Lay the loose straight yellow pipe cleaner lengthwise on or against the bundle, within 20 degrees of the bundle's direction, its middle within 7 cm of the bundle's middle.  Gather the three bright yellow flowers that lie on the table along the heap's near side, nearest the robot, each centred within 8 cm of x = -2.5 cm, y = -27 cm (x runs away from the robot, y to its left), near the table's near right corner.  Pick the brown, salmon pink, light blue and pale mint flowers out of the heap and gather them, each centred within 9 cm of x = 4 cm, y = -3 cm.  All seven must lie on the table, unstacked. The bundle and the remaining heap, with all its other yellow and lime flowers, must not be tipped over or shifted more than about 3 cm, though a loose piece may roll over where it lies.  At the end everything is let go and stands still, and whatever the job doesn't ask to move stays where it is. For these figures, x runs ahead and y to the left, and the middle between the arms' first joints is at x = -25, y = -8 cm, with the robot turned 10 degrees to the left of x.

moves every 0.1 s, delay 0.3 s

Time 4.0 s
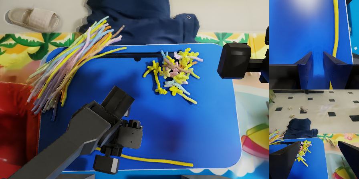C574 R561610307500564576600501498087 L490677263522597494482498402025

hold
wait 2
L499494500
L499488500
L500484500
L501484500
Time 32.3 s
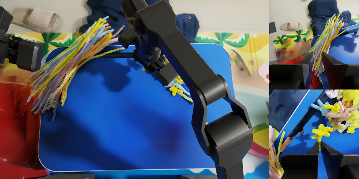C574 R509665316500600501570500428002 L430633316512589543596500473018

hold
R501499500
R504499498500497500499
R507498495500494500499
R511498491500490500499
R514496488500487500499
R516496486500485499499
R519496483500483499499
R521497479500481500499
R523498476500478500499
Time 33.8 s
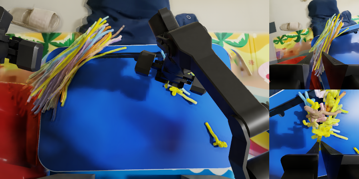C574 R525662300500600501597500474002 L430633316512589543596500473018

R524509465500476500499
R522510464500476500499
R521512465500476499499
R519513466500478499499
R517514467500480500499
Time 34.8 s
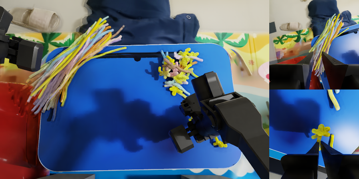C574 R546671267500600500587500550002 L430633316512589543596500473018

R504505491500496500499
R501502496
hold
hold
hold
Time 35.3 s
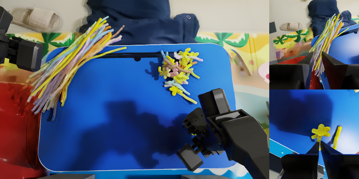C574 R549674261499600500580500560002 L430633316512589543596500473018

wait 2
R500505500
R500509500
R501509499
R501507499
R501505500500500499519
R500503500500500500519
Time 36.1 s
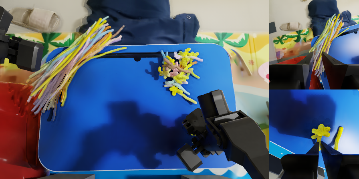C574 R549677261499600501580500560002 L430633316512589543596500473018

R500495500500500500516
R500489499
R500485500
R500485500
R500485501
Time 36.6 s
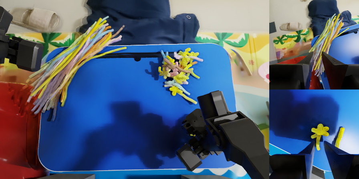C574 R549676261499600501580500560019 L430633316512589543596500473018

R500485500
R501485500
R500491500
R500497500
hold
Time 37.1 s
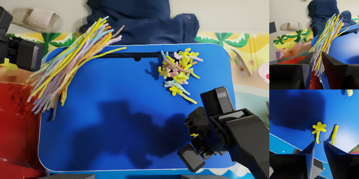C574 R549668261499600501580500560019 L430633316512589543596500473018

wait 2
R500499504500499500500
R497497515500495500500
R493495530500491500500
R491495544500488500500
R490498551500486499500
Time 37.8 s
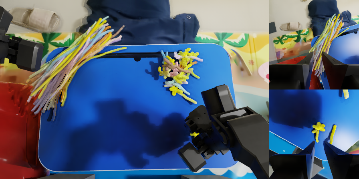C574 R548667263499600501579500562019 L430633316512589543596500473018

R491502552501486499500
R492506547501487500500
R494507539500489500500
R496506525499493500500
R498503510
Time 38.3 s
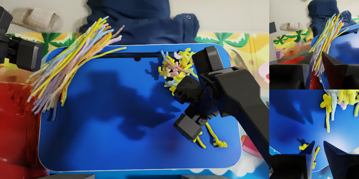C574 R544667287499600501563500578019 L430633316512589543596500473018

R499501502
hold
hold
hold
R500507499
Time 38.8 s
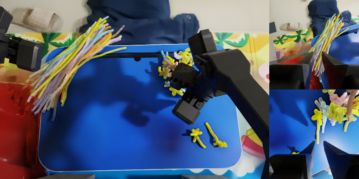C574 R543669293500600500558500582020 L430633316512589543596500473018

R500512499
R500516499
R500516500
R500514500
R500512499
R500510499
R500506499500500500481
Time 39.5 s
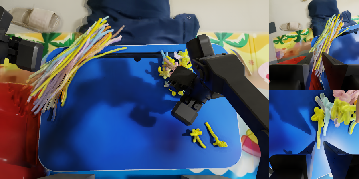C574 R543676293500600500558500582020 L430633316512589543596500473018

R500502500500500500481
R500501500500500500494
hold
hold
hold
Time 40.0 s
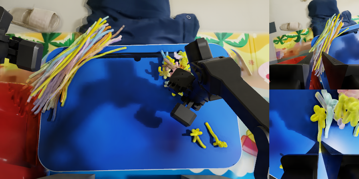C574 R543678293500600500558500582002 L430633316512589543596500473018

R498497497
R496494495
R497490496
R499487498
R500484500
R499484501
R499484501
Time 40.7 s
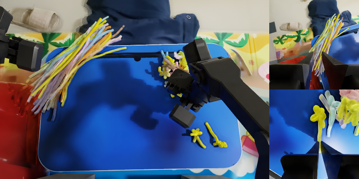C574 R542674291500600500558500582002 L430633316512589543596500473018

R500484501
R500487500
R500492500
R500498500
hold
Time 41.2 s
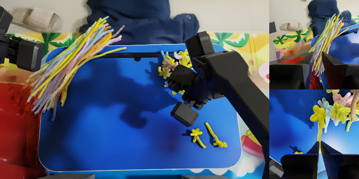C574 R542667291500600500558500582002 L430633316512589543596500473018

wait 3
R509501497500502500499
R532503487500506500499
R556508472500510500499
R567513456500512499499
R561516448500513499499
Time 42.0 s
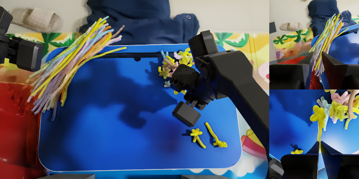C574 R547667290500600500561500579002 L430633316512589543596500473018

R546516451500512500499
R527511466500508500499
R511505485
R502501497
hold
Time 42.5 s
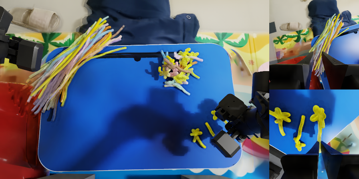C574 R573673267500600500575500566002 L430633316512589543596500473018

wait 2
R500504500
R500509500
R500510500
R500507500
R500504500500500500519
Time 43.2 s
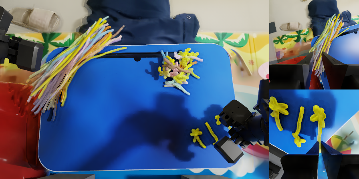C574 R573675267500600501575499566002 L430633316512589543596500473018

R499503499499499500519
R499496499499500500516
R500488499
R501484501
R500485500
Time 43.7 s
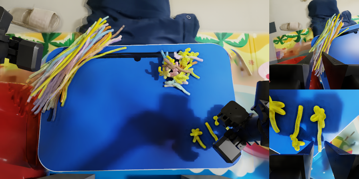C574 R573676267500600501575500566020 L430633316512589543596500473018

R500485501
R500485500
R500485500
R500492500
R500497500
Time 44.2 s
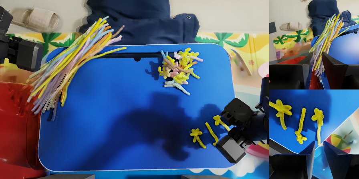C574 R573669267500600500575500566019 L430633316512589543596500473018

hold
hold
R498499505500499500500
R491497519500497500500
R479496537500494500500
R466497550501492500500
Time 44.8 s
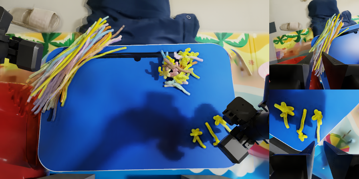C574 R572667268500600500575500566019 L430633316512589543596500473018

R454500555501490501500
R444504552500490501500
R441507544500491500500
R448509532500493500500
R466507518500496500500
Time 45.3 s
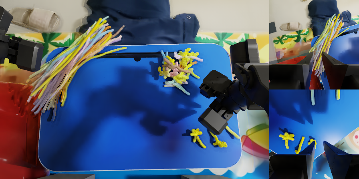C574 R555666291500600501565500576019 L430633316512589543596500473018

R486503507
R498500502
hold
hold
hold
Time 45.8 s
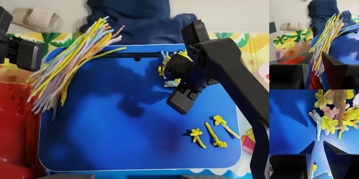C574 R540669299500600500560500580019 L430633316512589543596500473018

hold
R500506500
R501512500
R501516500
R501516500
R501514500
R501512499
R500511499
